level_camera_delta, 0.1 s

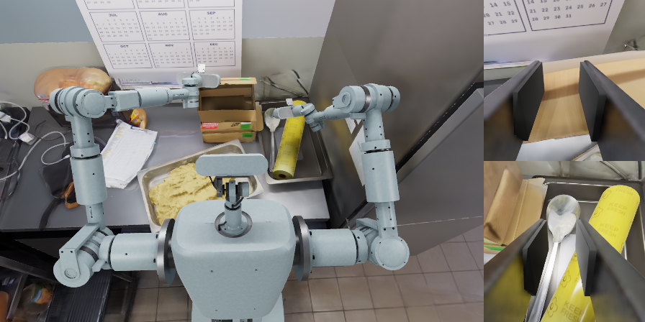R 211 1038 915, -13 76 63, 98 0 20, 24. L -152 862 949, 5 65 76, 100 2 -8, 31. Camera 1271, 1 85 53, 100 -1 0

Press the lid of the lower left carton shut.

R500500500500500500501 L503552504500500500499
